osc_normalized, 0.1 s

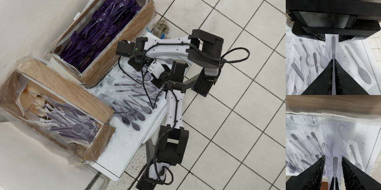R 320 -149 78, 3 6 -100, -16 -99 -7, 41. L 250 -143 83, 68 -10 -72, -15 -99 -1, 6. Camera 202 21 1138, 2 -4 -100, -87 -50 0

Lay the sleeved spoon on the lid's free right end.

[-0.003, 0.000, -0.001, 0.000, 0.000, 0.000, 0.13, 0.000, 0.000, 0.000, 0.000, 0.000, 0.000, 1.00]
